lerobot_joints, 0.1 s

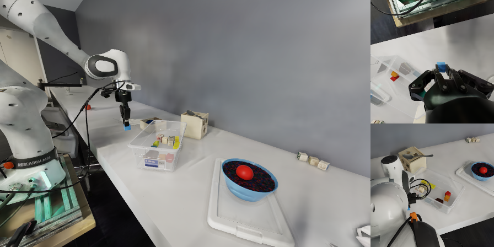R joints -15 -32 12 -160 2 129 6, 341 -36 119, -3 -9 -100, 19 98 -9, 28. Camera 63 -749 370, 67 67 -32, 71 -70 5
{"j1.pos": -14.9, "j2.pos": -31.9, "j3.pos": 12.2, "j4.pos": -159.9, "j5.pos": 1.6, "j6.pos": 128.8, "j7.pos": 6.0, "grip.pos": 32}

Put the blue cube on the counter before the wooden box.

{"j1.pos": -10.4, "j2.pos": -32.6, "j3.pos": 14.8, "j4.pos": -162.2, "j5.pos": 4.3, "j6.pos": 131.0, "j7.pos": 6.4, "grip.pos": 0}
